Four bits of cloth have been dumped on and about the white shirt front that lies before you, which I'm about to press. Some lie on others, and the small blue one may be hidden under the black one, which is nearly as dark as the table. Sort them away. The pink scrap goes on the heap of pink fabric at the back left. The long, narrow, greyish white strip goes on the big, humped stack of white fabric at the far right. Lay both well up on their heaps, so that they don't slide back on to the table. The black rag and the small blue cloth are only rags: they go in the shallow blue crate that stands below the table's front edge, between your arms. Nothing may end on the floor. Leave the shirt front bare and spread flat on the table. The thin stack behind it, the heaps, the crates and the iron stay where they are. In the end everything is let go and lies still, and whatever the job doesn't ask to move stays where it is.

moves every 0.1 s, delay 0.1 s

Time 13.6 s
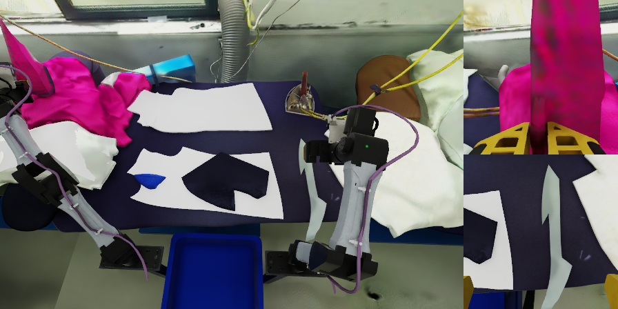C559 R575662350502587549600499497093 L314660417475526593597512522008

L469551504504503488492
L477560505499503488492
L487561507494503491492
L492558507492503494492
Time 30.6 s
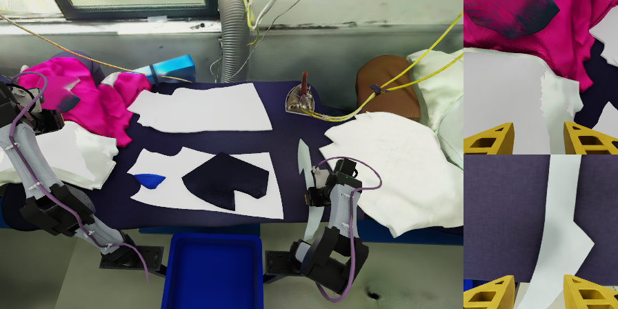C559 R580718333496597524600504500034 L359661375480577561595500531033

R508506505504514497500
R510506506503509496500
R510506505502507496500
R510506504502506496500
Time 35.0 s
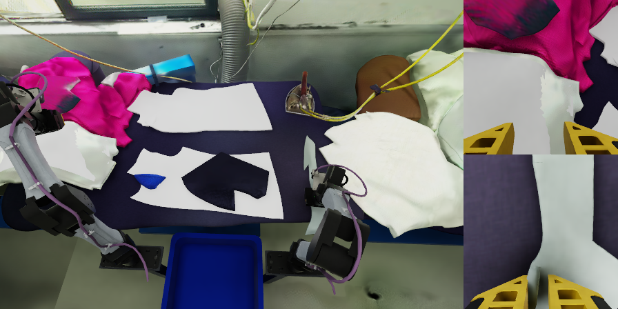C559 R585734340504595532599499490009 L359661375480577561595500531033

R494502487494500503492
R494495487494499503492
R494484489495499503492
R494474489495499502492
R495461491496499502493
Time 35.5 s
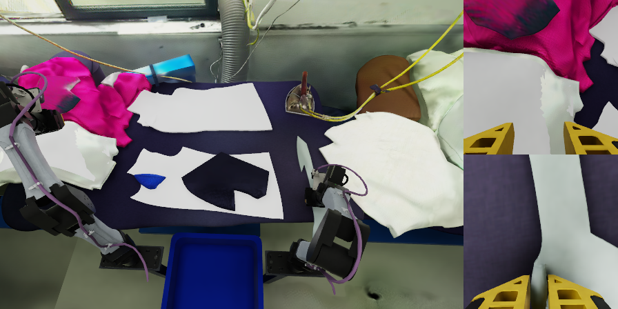C559 R584733338503596528599500490008 L359661375480577561595500531033

R497452495
R497454495
R495460492
R494475489497499502493
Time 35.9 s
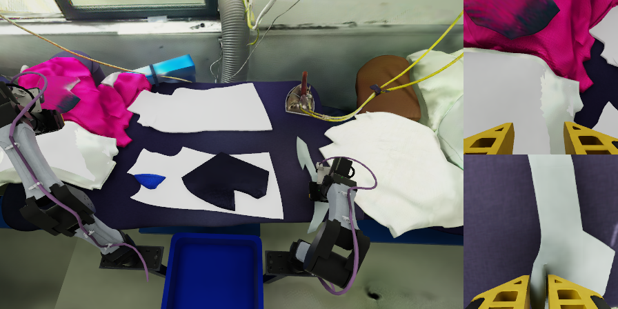C559 R585720340503595530599500490009 L359661375480577561595500531033

R495484490497500501493
R495490491
R497491495
R498490497
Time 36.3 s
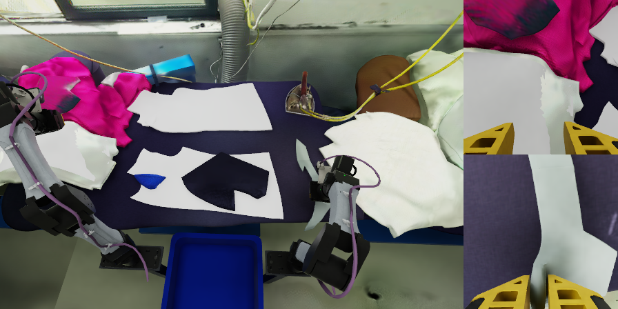C559 R584718338502596526599501490009 L359661375480577561595500531033

R498489498
R499490499
R499494500
hold
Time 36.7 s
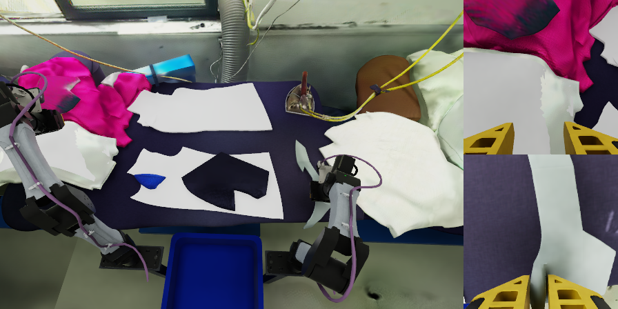C559 R584716337503596528599500490009 L359661375480577561595500531033

hold
hold
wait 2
R504491504502503500493
R509482507504507499493
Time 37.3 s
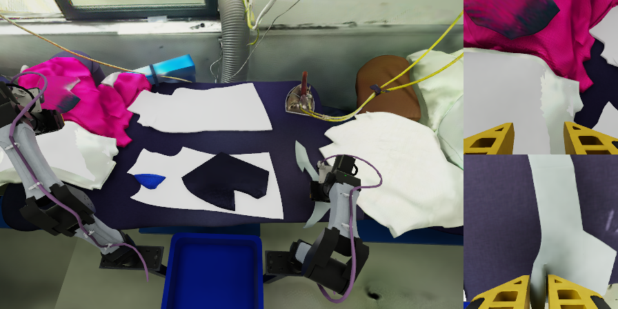C559 R584715337503596528599500489009 L359661375480577561595500531033

R519463512507516497493
R526450515509523495493
R533438517510530494492
R537433516510535493493
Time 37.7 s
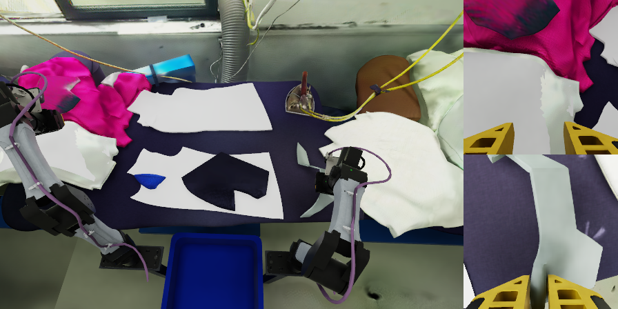C559 R590696344514592538596498471009 L359661375480577561595500531033

R539433515510538494493
R541439514508539495493
R542443513507540496492
R543443514507540495492
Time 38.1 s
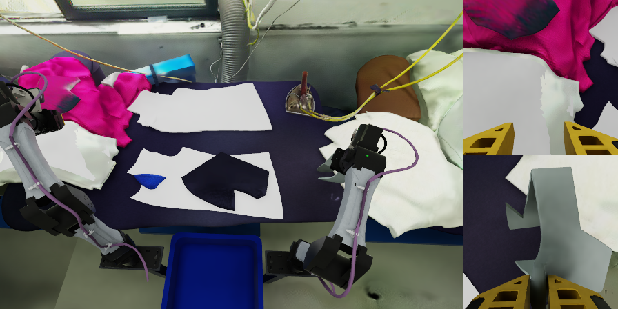C559 R600674351531585543582498443009 L359661375480577561595500531033

R549446517508540493493
R554451520508540491493
R563468526506539489493
R571480530505537487493
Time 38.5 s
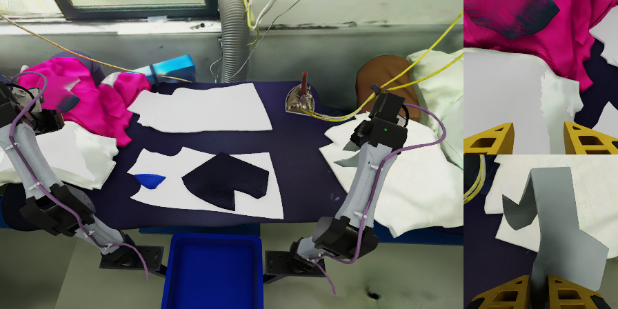C559 R615653360553576539557502418009 L359660375480577561595500531033

R579498530503531487493
R584507528503525486493
R588516524503518487493
R590517527505511486493
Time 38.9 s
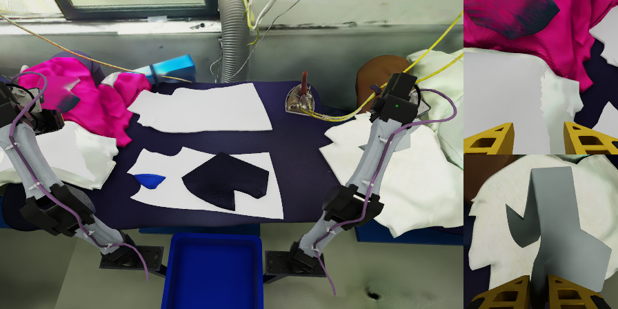C559 R636655368567570525535499406009 L359660375480577561595500531033

R589520531506506485493
R588522534505503485492
R582528535505501487493
R577534534505499488493
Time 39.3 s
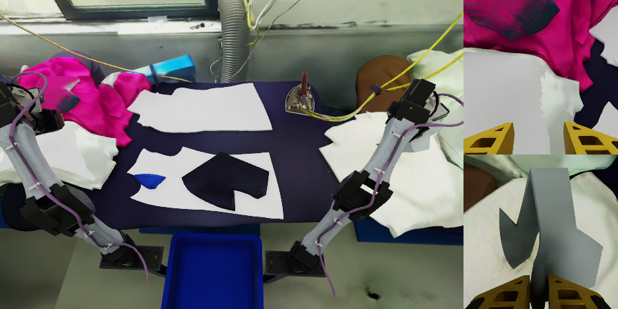C559 R660664374574564521529498404009 L359660375480577561595500531033

R568541530504498491493
R563544529505498493493
R554547527504498495492
R546548524504498497493
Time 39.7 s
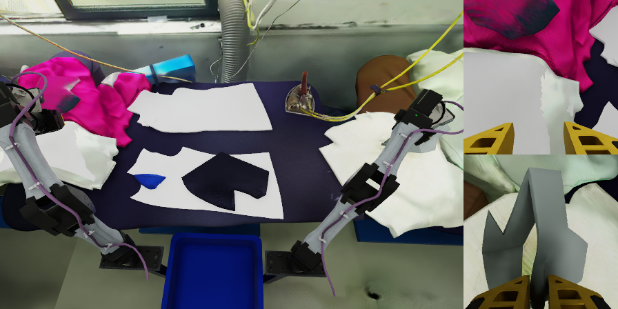C559 R677679380576562521528497404009 L359660375480577561595500531033

R535545519503498499493
R527541515503498501492
R521540511502498502493
R518545509501498504492
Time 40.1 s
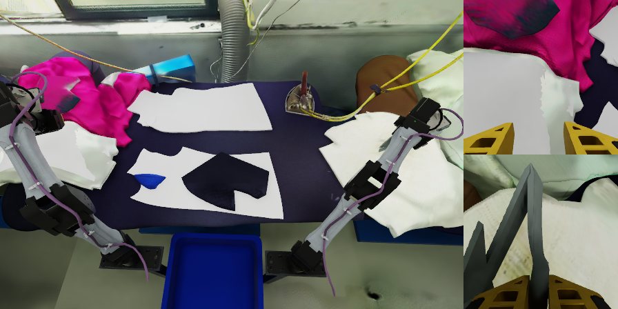C559 R683690383574564522529498404009 L359660375480577561595500531033

R516539507500499503493
R515530506
R513518505
R512512505
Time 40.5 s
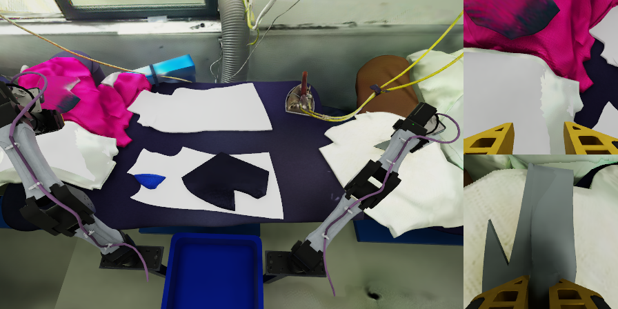C559 R683696384572566521530498405009 L359660375480577561595500531033

R512512504
R512512504
R509511503
R505509501
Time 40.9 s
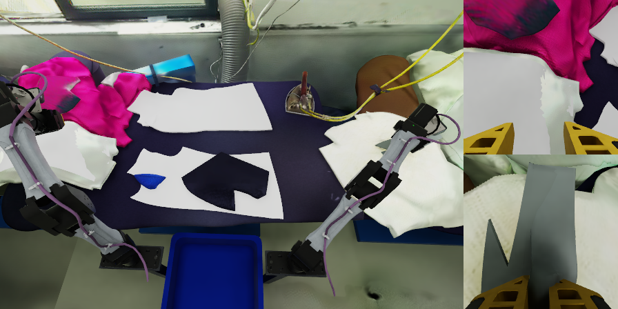C559 R686697385573564523530500405009 L359660375480577561595500531033

R502508500
R500507499
R499507499
R498506499
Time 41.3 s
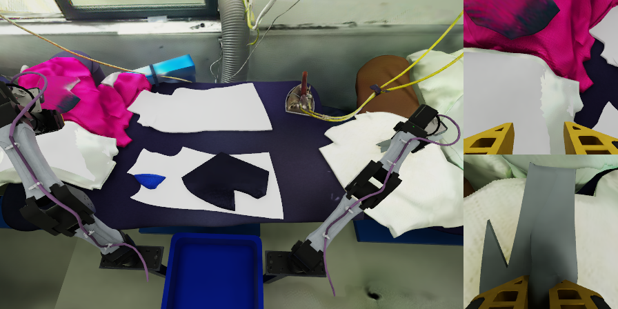C559 R687697385574564523530500404009 L359660375480577561595500531033

R498506499
R498505499
R497502499
R497501498
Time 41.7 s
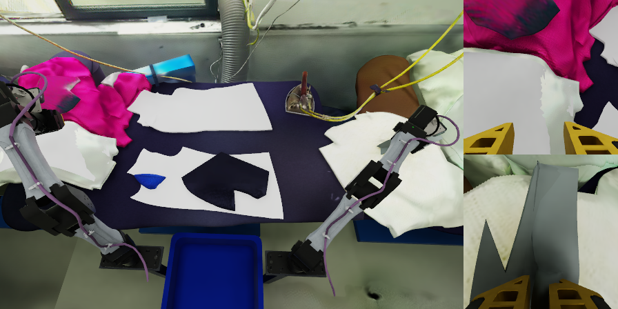C559 R687699385573564523530500405009 L359660375480577561595500531033

R497501498
R498501498
R498501498
R498501498
R498501498
R498501498
R498501498
R498500498
R498500498
R498500498
R498500499
R498500498
R498500499
R498499499500500501527
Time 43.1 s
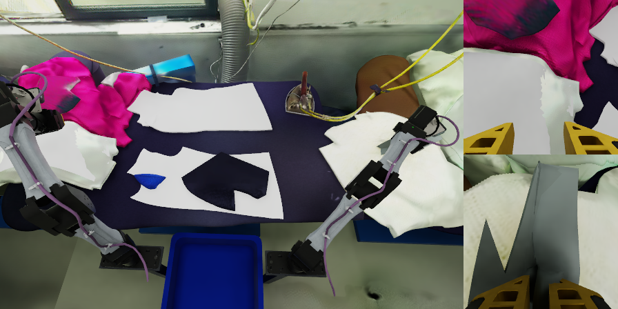C559 R687699385573564523530500405009 L359660375480577561595500531033

R499499499500500501527
R499497500501500500520
R503489504504500497500
R504489504504500497500
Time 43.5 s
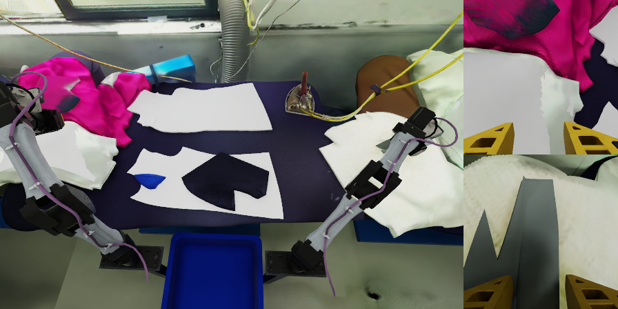C559 R685702383570568520530497405034 L359660375480577561595500531033

R504487504504500497500
R504487504504500497500
R504487504504500497500
R504488504504500497500
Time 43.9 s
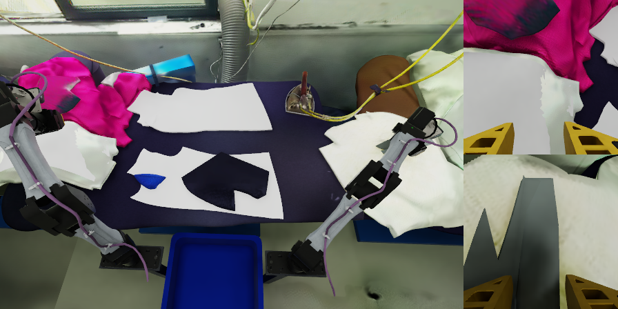C559 R685702384570568521530497405034 L359660375480577561595500531033

R504488504504500497500
R504489503503500497500
R503489502503501497500
R503490501502501498500
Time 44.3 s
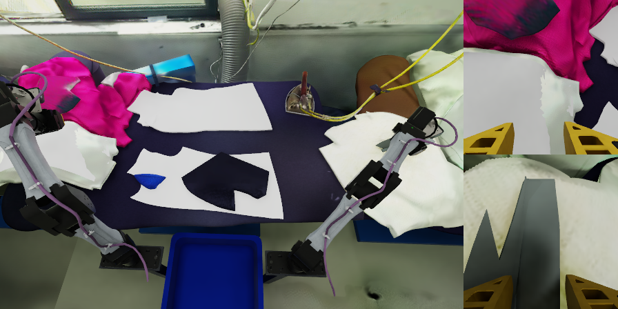C559 R686702384571567522531499405034 L359660375480577561595500531033

R502491501
R502493500
R500502498
R499506498
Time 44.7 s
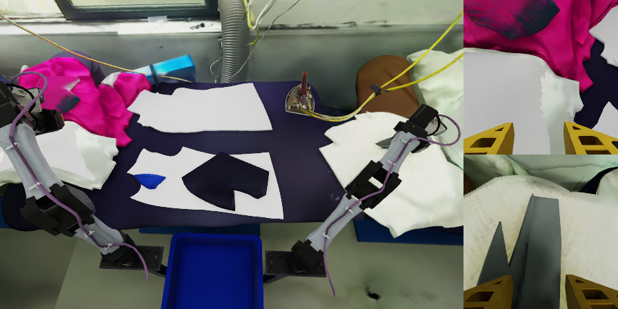C559 R687698385573565524531500405034 L359660375480577561595500531033

R499506498
R499506498
R499506498
R499506498
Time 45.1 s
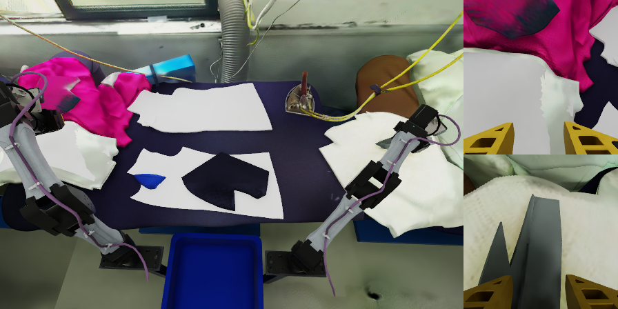C559 R687698385572565524530501405034 L359660375480577561595500531033

R499506498
R499505498
R499505498
R499505498
R495494496499500499500
R491482495500500498500
R480458493503500496500
R474426492507499491500
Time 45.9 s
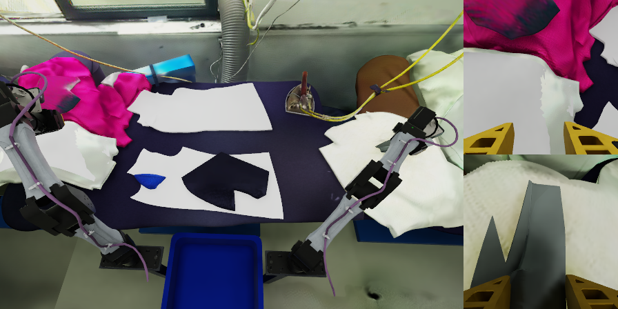C559 R684699382571567522530499405034 L359660375480577561595500531033

R452418490507495491500
R433424492505490491500
R419454495501484494500
R416478499498481496500
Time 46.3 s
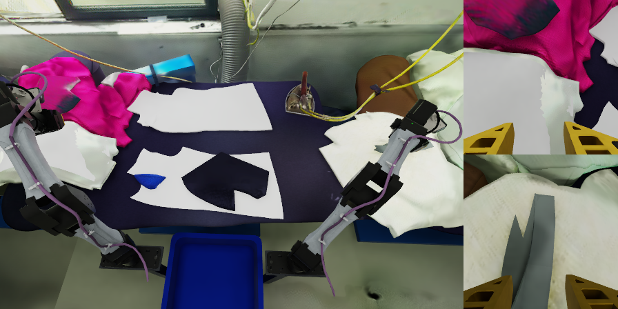C559 R666681378571564528537500407034 L359660375480577561595500531033

R417496499495478498500
R417501500494477499500
R416498500495475499500
R413495500496474499500
